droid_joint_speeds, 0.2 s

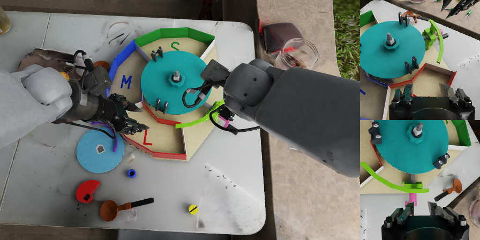R joints -86 -76 50 117 121 -32 -5, 459 -144 159, 32 -1 -95, 80 -54 28, 28. L joints 84 78 -33 -119 -123 -3 32, 412 81 158, 19 -50 -84, -88 -47 8, 54. Camera 122 -27 896, 37 1 -93, 4 -100 0

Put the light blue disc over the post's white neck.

[0.00, 0.00, 0.00, 0.00, 0.00, 0.00, 0.00, 0.70, -0.42, 0.05, 0.60, -0.67, -0.70, -0.38, -0.47, 0.40]
